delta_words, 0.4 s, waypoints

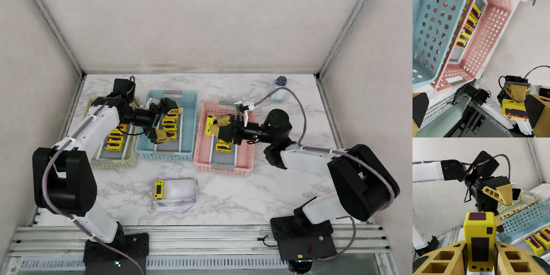R 28 615 405, -99 -5 14, 10 47 88, 25. L -97 670 447, 86 49 13, 41 -82 41, 93. Camera 856, 1 86 51, 100 -1 0

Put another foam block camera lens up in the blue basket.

R right 1 up 7 near 1 tipaway 2 tipleft 1 close 7 L right 81 up 64 near 18 tipnear 4 cw 2 tipright 21 open 1
